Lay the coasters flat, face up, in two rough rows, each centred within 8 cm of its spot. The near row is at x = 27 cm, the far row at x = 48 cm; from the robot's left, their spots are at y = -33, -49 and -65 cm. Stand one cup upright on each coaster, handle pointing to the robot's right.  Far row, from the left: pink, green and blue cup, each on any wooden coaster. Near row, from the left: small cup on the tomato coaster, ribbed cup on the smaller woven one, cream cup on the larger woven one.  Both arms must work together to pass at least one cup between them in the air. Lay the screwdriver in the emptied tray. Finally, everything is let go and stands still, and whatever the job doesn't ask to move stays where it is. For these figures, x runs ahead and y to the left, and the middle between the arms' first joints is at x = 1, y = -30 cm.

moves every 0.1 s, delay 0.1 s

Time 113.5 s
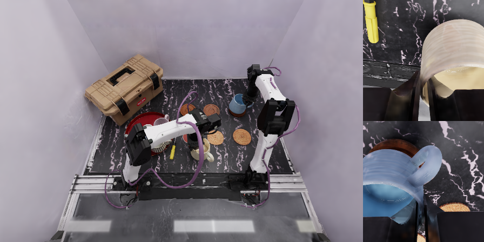C559 R597692392524596516576492435006 L510688321488599511599511509007

R505501495499501497495 L503528501501497502494
R505501494499501497495 L503522500
R505501494499501497495 L502517500
R504500495 L500516499
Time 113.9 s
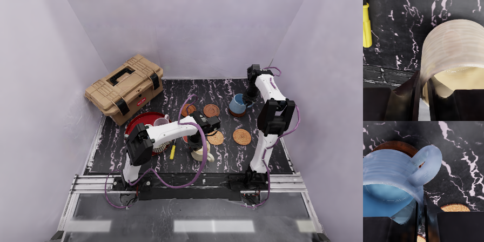C559 R597692392525595516575491435006 L511692321489599511599510512007

R503497497 L499516499500499503494
R501495499 L498516499500500503494
R500495499 L498514499500500503494
R500495500 L498510500
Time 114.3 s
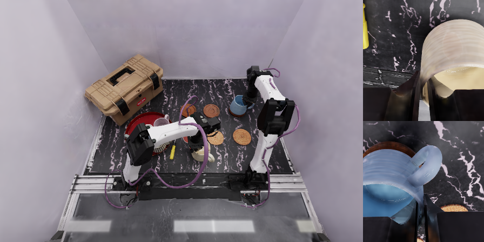C559 R598694391527595514575489434006 L511695321488599511599510512007

R500494500 L499504501
R500494500 L500500502
R499494500 L499498502
R500494500 L499498501
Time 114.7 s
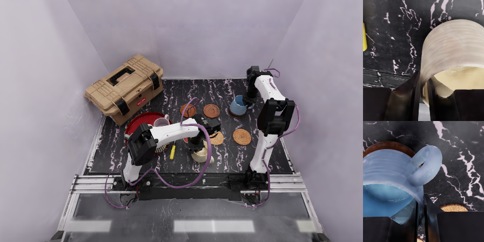C559 R598693391527595514575489434006 L511697321487599511599511512007

R500496500 L499498501
hold
hold
R499502500
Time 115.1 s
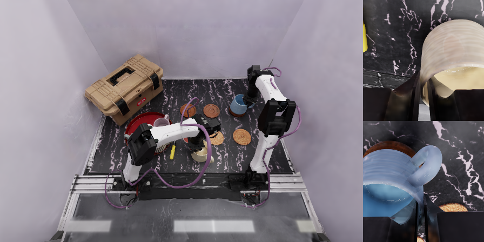C559 R598692391527595516575490434006 L511697321487599511599512512007

R499502500
R499502500
hold
R500502500
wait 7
R500504502 L502503501
R500506503 L504506501
R500509504 L504510501
R500512504499500500495 L504513501
R501514504 L503514502
R501517504 L502513501
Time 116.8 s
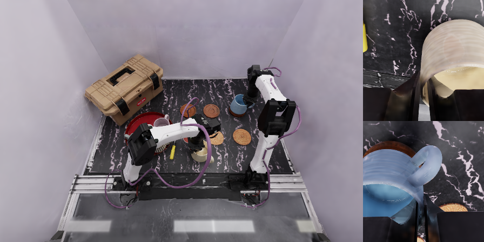C559 R598692391527595516575490434006 L511697321487599511599511513007

R501517503 L500513500499500501514
R500517502 L499512499
R500515501497500500514 L499512499499500502506
R500514501 L498513498499500502495
